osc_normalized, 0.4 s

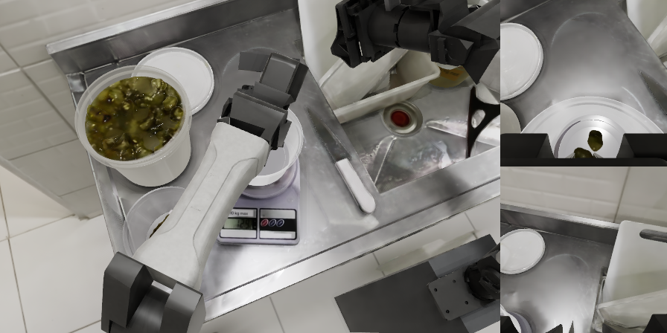R 440 -222 220, 78 21 -59, 25 -97 0, 46. L 386 -32 105, 53 -17 -83, -44 -89 -10, 20. Camera 84 99 764, 35 -14 -92, -38 -93 0

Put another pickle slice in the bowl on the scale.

[0.000, 0.000, 0.000, 0.000, 0.000, 0.000, -0.23, 0.012, -0.010, -0.081, 0.024, 0.031, 0.000, 0.45]
